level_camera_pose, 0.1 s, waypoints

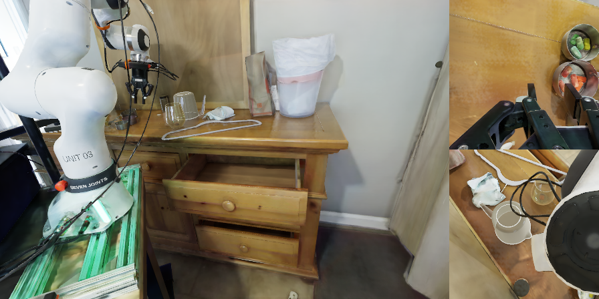R -453 243 1094, -17 94 -28, -98 -17 6, 36. Camera 352, -4 45 89, 100 9 0
R387561523483594472402483506036

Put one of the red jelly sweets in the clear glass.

R378566529485593467402489514036
